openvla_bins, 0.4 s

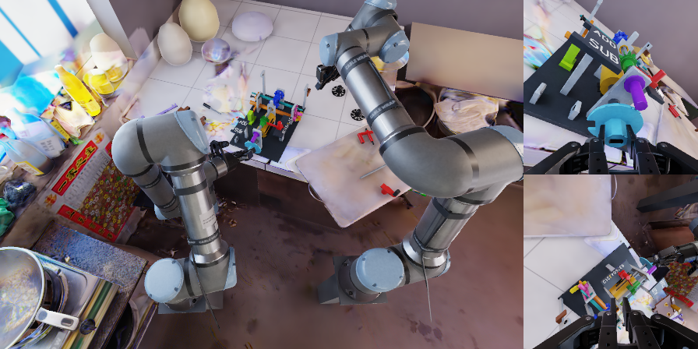R 206 -315 998, -39 49 78, -81 23 -54, 12. L -47 -100 1185, 65 -40 65, 71 3 -70, 29. Camera 1068, -2 -47 -89

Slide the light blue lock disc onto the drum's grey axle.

128 128 128 128 128 128 37 132 121 132 128 128 128 0
